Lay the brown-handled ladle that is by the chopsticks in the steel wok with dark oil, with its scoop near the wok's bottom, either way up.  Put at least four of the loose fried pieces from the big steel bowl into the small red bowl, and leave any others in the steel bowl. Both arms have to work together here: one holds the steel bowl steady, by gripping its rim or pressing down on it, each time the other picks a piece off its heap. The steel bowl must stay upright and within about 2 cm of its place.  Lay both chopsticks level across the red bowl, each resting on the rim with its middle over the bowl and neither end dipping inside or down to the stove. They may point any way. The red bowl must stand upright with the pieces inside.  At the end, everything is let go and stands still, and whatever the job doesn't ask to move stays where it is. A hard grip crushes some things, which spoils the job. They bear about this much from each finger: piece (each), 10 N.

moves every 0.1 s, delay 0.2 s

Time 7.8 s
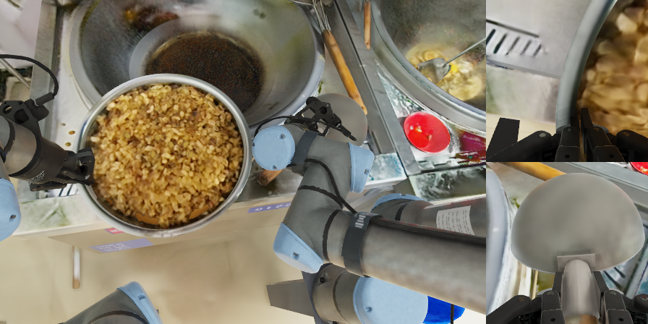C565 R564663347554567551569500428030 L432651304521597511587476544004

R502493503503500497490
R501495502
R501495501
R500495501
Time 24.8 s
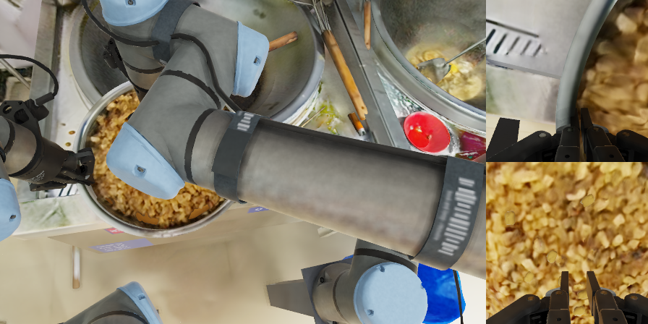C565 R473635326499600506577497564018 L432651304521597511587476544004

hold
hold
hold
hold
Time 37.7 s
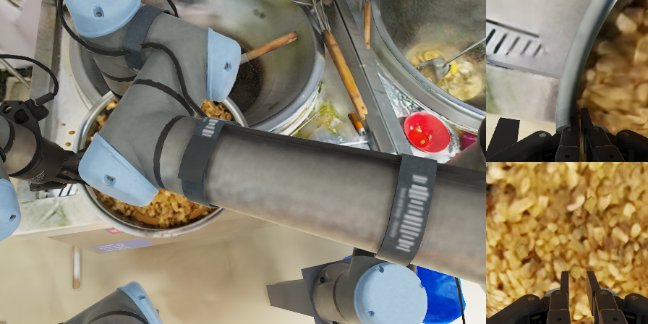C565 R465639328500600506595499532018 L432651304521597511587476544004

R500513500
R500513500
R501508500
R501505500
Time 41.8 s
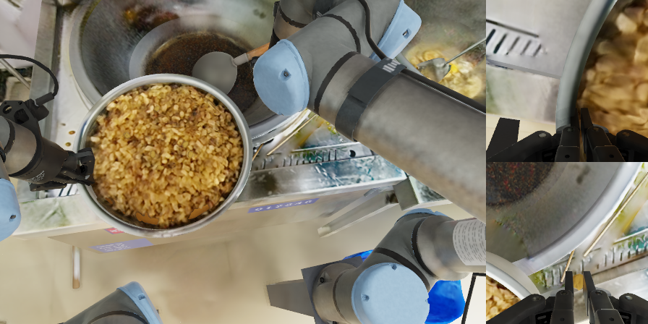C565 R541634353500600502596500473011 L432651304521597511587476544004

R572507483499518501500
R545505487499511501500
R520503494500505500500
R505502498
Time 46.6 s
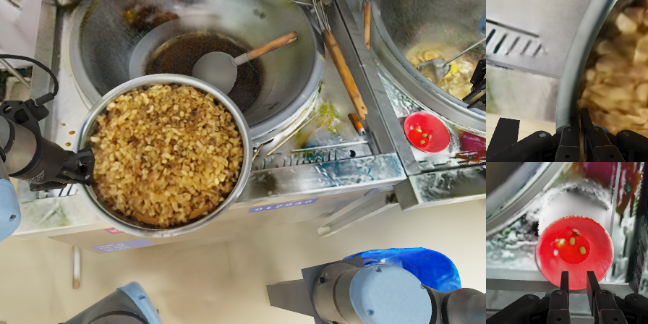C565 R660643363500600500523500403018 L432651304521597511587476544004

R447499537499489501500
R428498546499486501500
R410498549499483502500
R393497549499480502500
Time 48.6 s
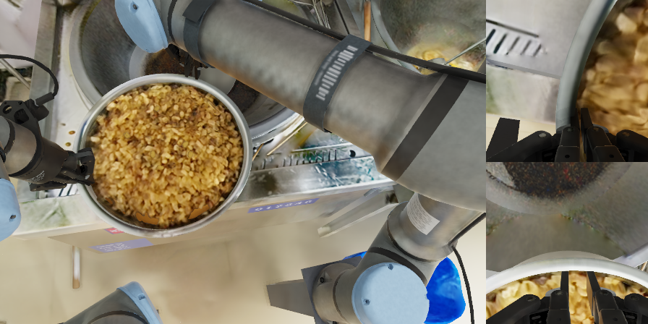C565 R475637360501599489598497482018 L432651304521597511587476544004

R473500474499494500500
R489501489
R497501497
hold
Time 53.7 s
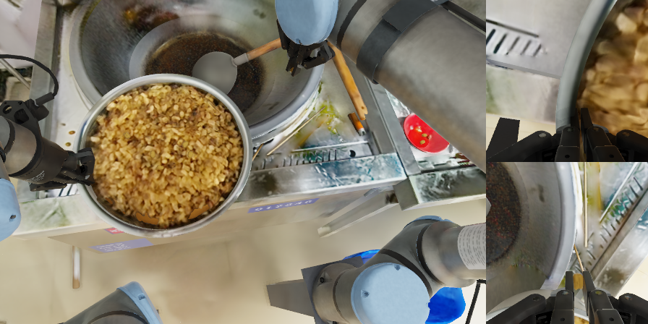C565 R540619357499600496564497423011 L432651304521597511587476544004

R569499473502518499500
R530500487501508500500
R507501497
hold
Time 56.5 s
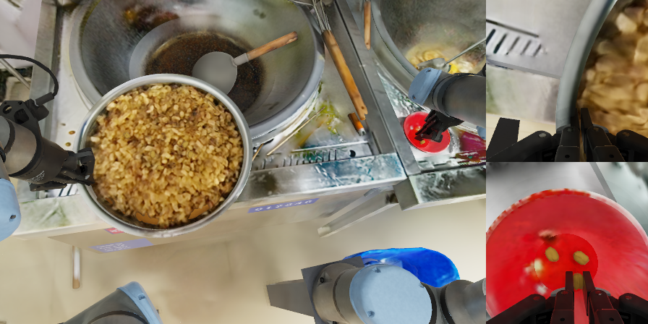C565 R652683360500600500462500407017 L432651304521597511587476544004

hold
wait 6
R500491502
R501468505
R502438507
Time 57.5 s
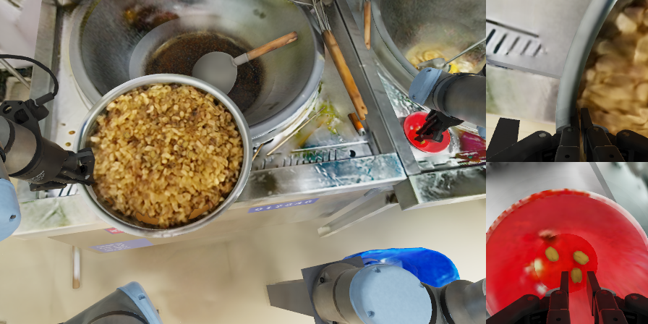C565 R652683360500600500462500407019 L432651304521597511587476544004

R502414505
R500406500
R498415494
R497442493
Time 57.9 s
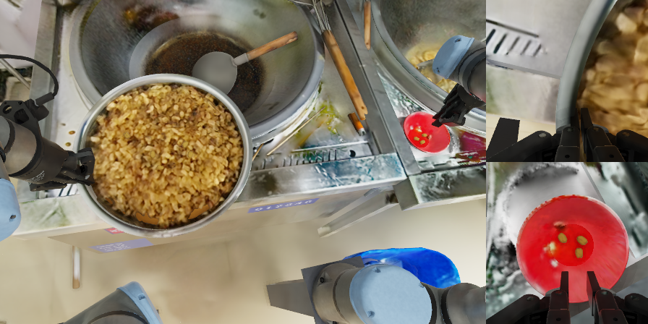C565 R653655361500600500462500407019 L432651304521597511587476544004

R498474495
R500494498
R500500500
hold
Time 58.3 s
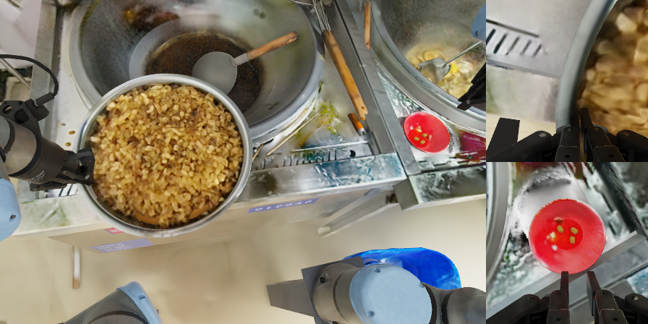C565 R652641359500600500462500407018 L432651304521597511587476544004

hold
R496501502500498500500
R486500508500494500500
R470500517500486500500
R453500524500478500500
R436500529500470500500
R421499532500464499500
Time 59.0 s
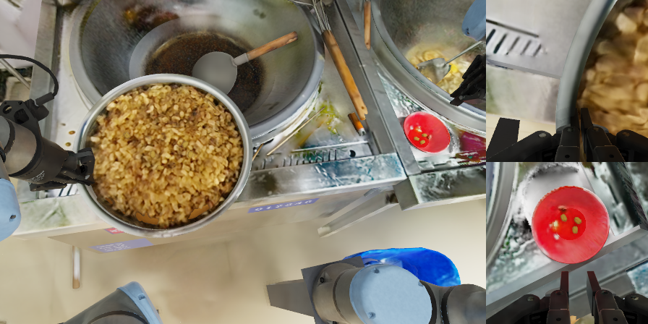C565 R643640365500600500477500403018 L432651304521597511587476544004

R407498532500459499500
R395498528500454499500
R384499520499450499500
R375499511499446499500
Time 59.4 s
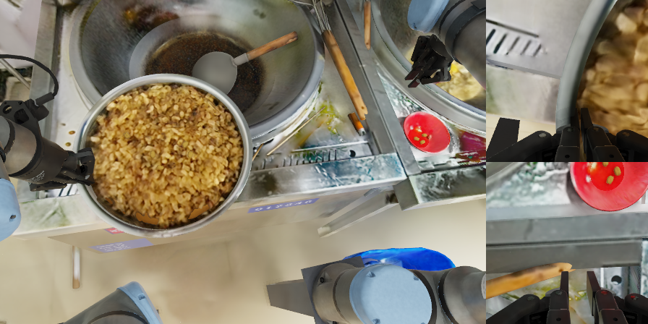C565 R610639376501600501527501404018 L432651304521597511587476544004

R369499499500444498500
R366498487500442499500
R366498474500441499500
R369498462500441499500
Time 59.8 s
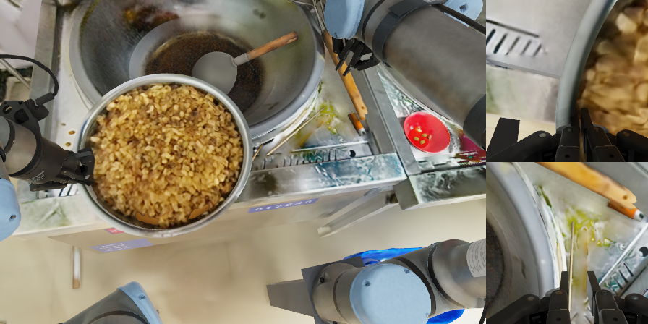C565 R563639377502600502584499445018 L432651304521597511587476544004

R375499449501441498500
R384499440501443498500
R394499432500444498500
R406498427500447499500
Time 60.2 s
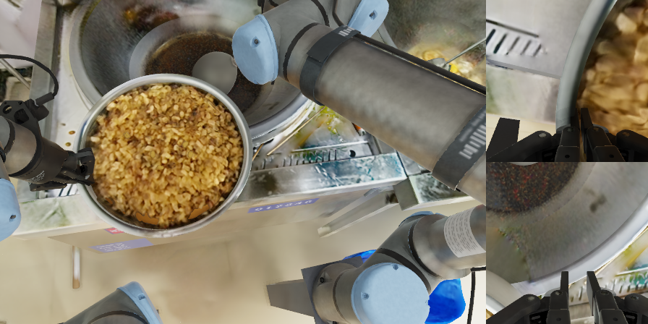C565 R516638360502600504598497518018 L432651304521597511587476544004

R418499424501450499500
R431499426501455499500
R443500431501461498500
R456500438500466498500
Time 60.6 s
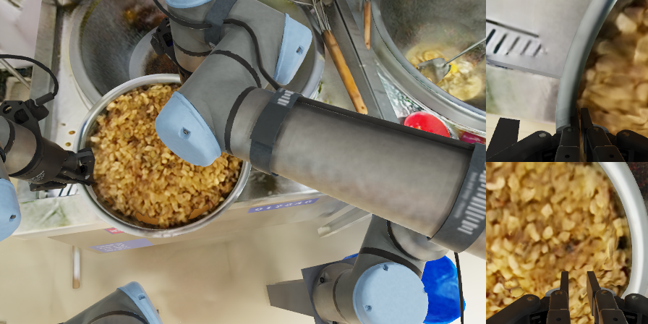C565 R484637333500600505567496574018 L432651304521597511587476544004

R467500448500472499500
R478500461500479500500
R487500476501488500500
R495500490500495500500
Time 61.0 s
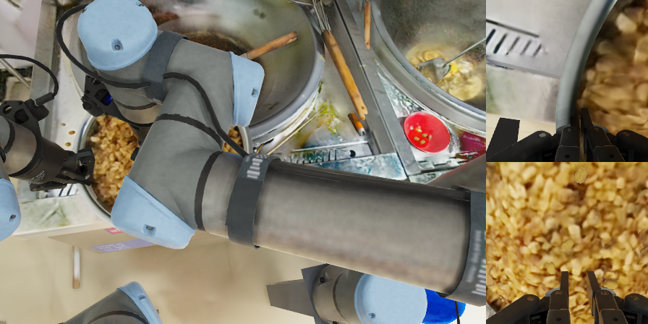C565 R470637313499600506535495593018 L432651304521597511587476544004

R499501498
hold
hold
hold
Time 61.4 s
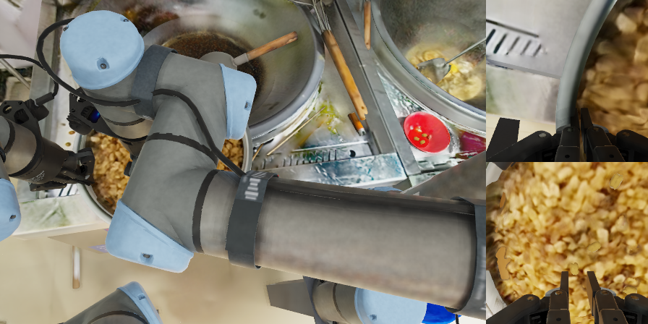C565 R469637311499600506531495595018 L432651304521597511587476544004

R501501500500502500500
R502500501500505500500
R505500502500511501500
R508500504500516502500
R510500504500521504500
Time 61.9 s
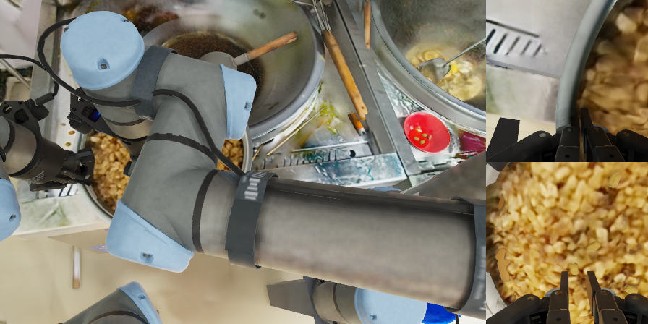C565 R469637311499600506537495593018 L432651304521597511587476544004

R511500505500525504500
R512499505500529505500
R513499506499531505500
R514500506499533505500
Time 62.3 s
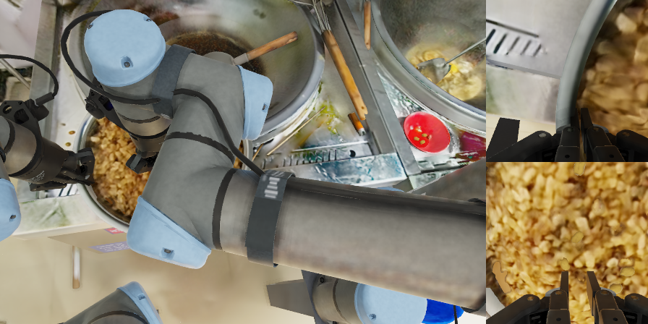C565 R473637313496600506563498578018 L432651304521597511587476544004

R514500506498533505500
R514500505498534506500
R514500506498533506500
R514501505498533506500
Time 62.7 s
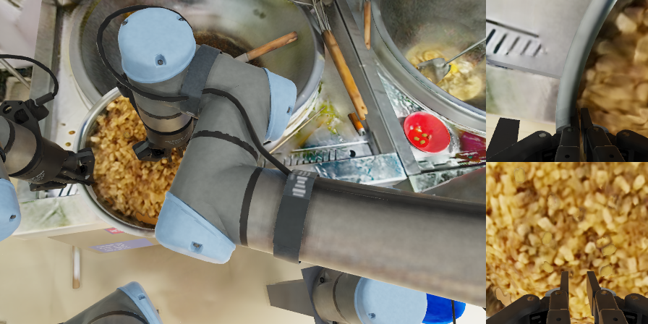C565 R478637315492599507589504544018 L432651304521597511587476544004

R513501505497530505500
R512500504497528505500
R510500504497524504500
R509500503498520504500
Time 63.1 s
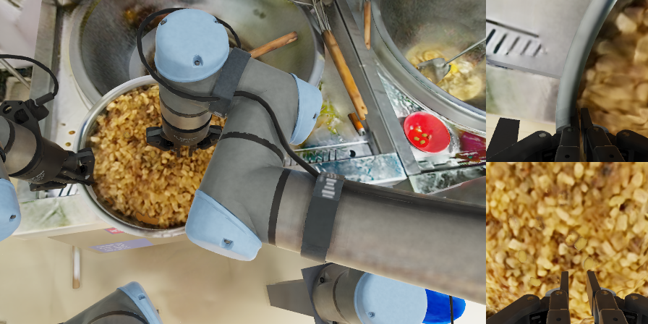C565 R482637317488599508599512506018 L432651304521597511587476544004

R507501502499514503500
R504500501499509502500
R502500500500504500500
hold
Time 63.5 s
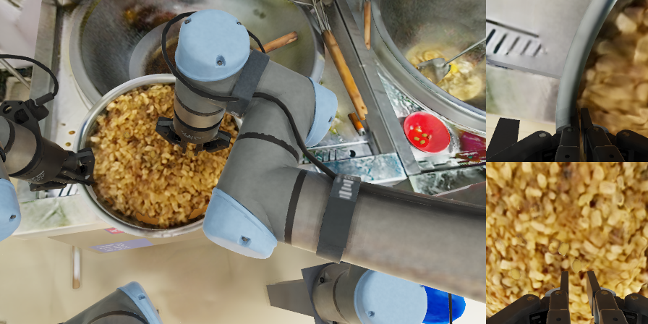C565 R485637318485599508598516486018 L432651304521597511587476544004

hold
hold
hold
R498506499
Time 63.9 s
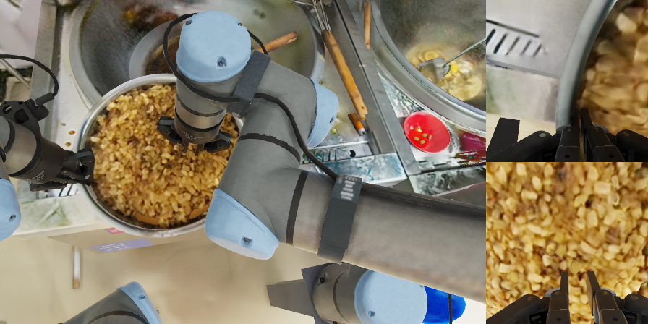C565 R485637318486599509598515484018 L432651304521597511587476544004

R497512499
R497517499
R499512500
R499513501
R498514501
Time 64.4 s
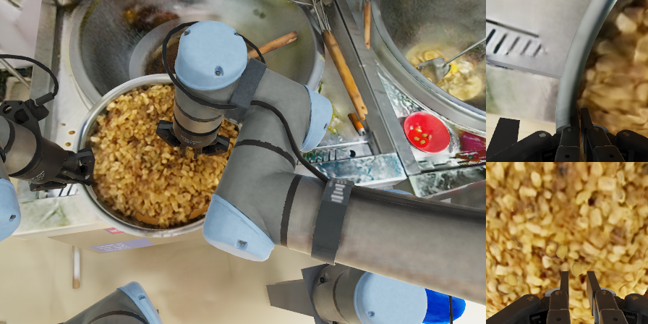C565 R484641317486599509598516484018 L432651304521597511587476544004

R499512501
R500507501
R500505501
R500505501
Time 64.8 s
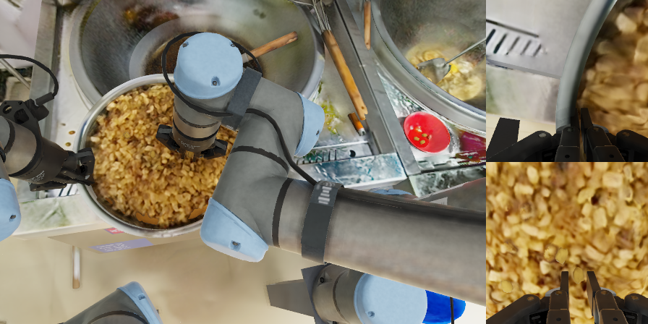C565 R484644318486599509598516484018 L432651304521597511587476544004

R501503500
R501501500500500499492
R501501500500500499492
R500501501500500499493
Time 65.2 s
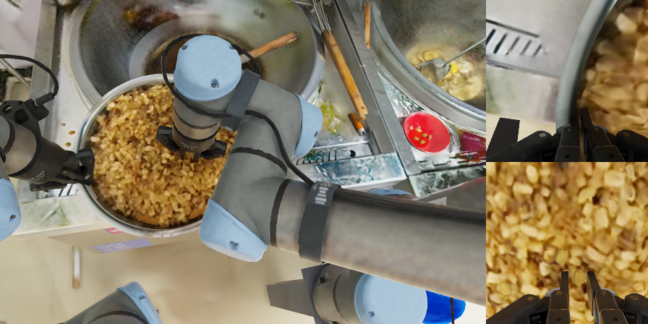C565 R484645318486599509598515485018 L432651304521597511587476544004

R500501500
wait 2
R501494500
R501488500
R500483500
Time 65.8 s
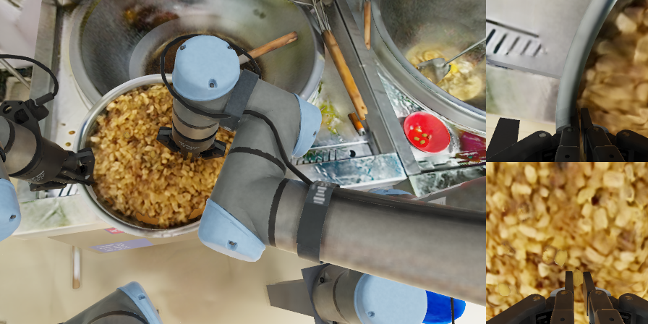C565 R484645318487599509598514484011 L432651304521597511587476544004

R499483500
R499483500
R499483500
R500483500
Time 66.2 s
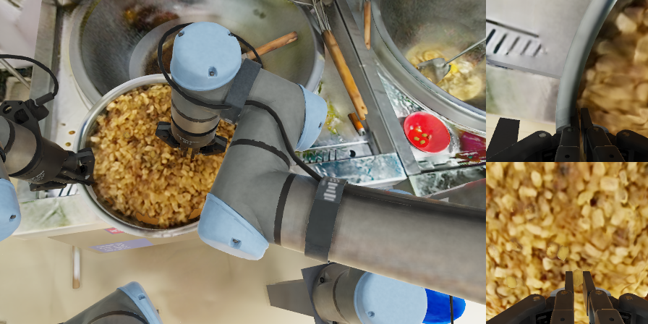C565 R484639318487599509598514484011 L432651304521597511587476544004

R500486500
R500492500
R499497500
hold
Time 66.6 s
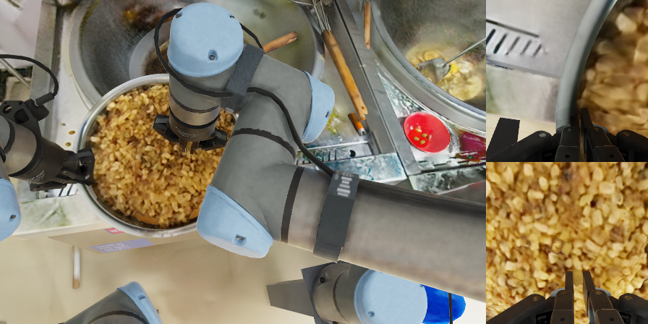C565 R484635318487599509598514484011 L432651304521597511587476544004

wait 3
R505498505500501500500
R519495518500505499500
R540491535499511498500
R562487549498517498500
R581483555497521497500
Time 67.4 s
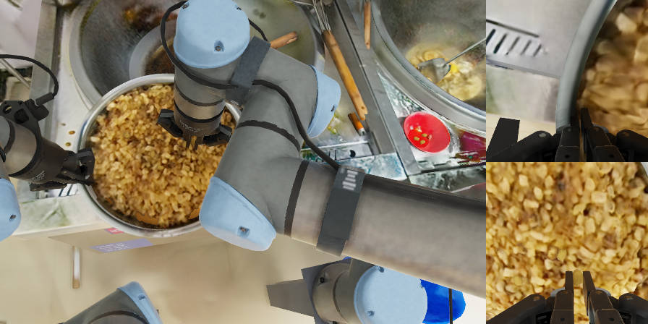C565 R490633323489599509597513479011 L432651304521597511587476544004

R596480554496524497500
R606479546496525496500
R612479535495526497500
R610479522495525497500
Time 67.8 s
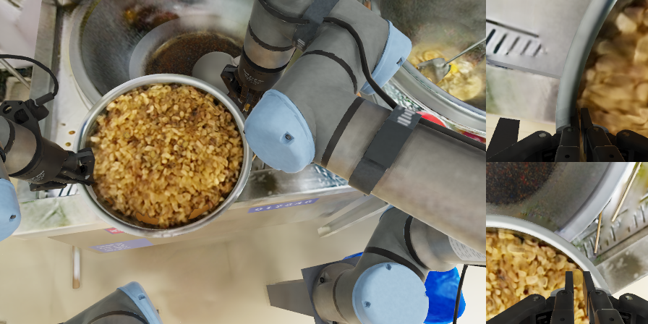C565 R523627343495600507587507451011 L432651304521597511587476544004

R602480510495523499500
R587483500497520499500
R567487496497516499500
R541492495498510499500
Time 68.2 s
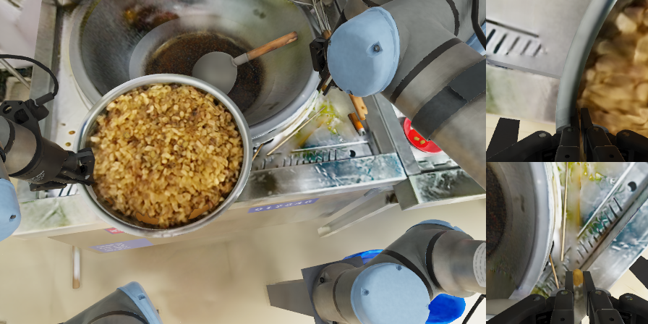C565 R561619348499600502569502427011 L432651304521597511587476544004

R518496498499504500500
R504499499
hold
hold
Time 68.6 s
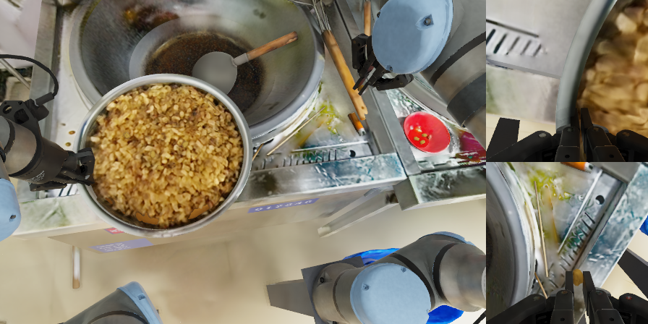C565 R571617347500600500562500422011 L432651304521597511587476544004

hold
R504504505500502500500
R516516518500507500500
R535533535500514500500
R558551548500521500500
R580567551500526500500
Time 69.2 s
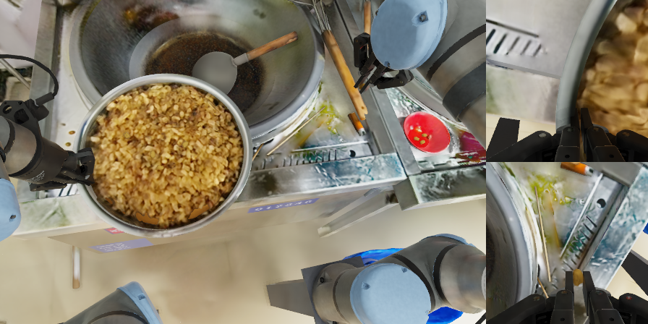C565 R576622353500600500556500417011 L432651304521597511587476544004

R600580545499529500500
R614589532499530500500
R620592514499530500500
R617589496500528500500
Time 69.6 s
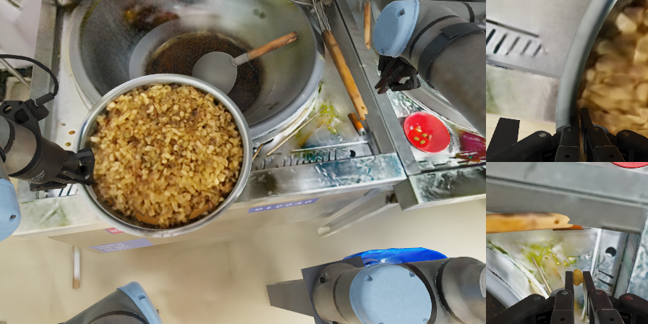C565 R610649371500600500524500403011 L432651304521597511587476544004

R603579483500525500500
R580564478500519500500
R549542482499512500500
R521519490499505500500
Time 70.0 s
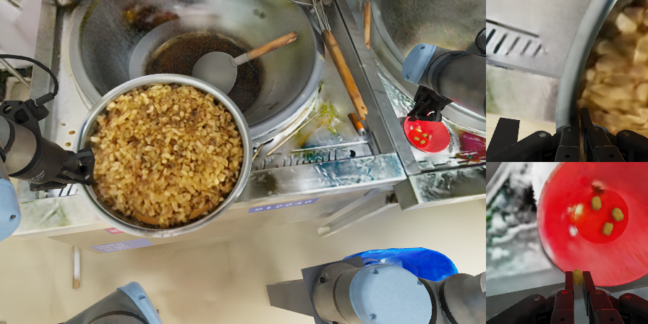C565 R649679367500600501491501400011 L432651304521597511587476544004

R505505497
hold
hold
hold
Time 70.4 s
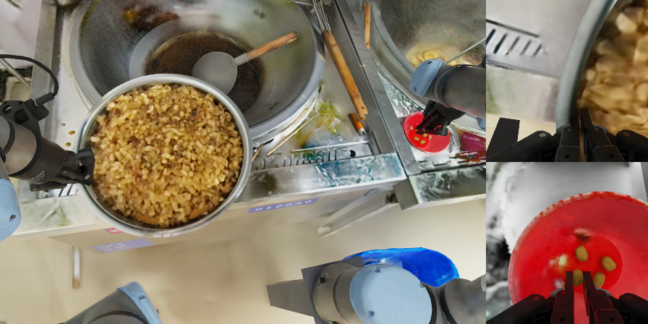C565 R654683365500600500487500401011 L432651304521597511587476544004

R500500500500500500507 L500500500500500500540
R500500500500500500507 L500500500500500500540
R500499500500500500507 L500500500500500500540
L499500500499500500539
R500498500 L499500500499500500527
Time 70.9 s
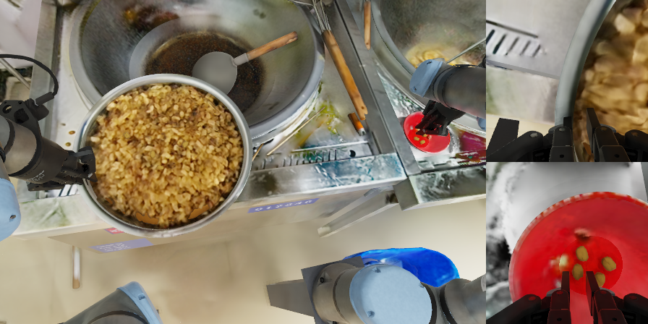C565 R654683365500600500487500401018 L433651305521597511587476544027

R500497500 L500501499499500500515
R500498500
hold
hold
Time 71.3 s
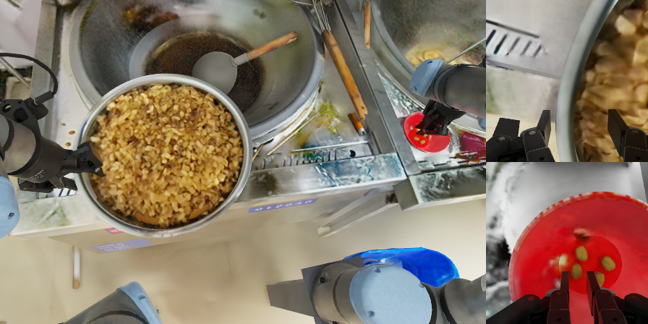C565 R654683365500600500487500401018 L432651304521597510587477544055

hold
L498493501
L492475501
L485452500
L482435497
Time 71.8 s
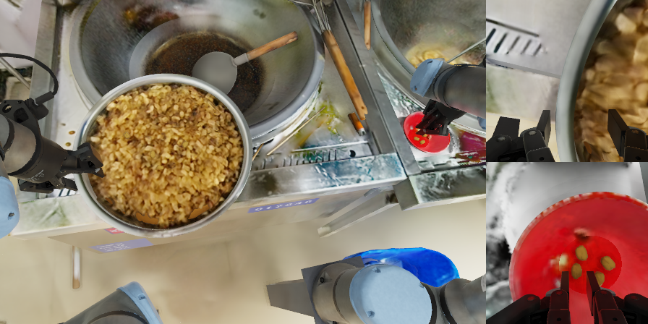C565 R654683365500600500487500401018 L432648305521597510587477544055

L484430492
L489438489
L494457490
L498480495
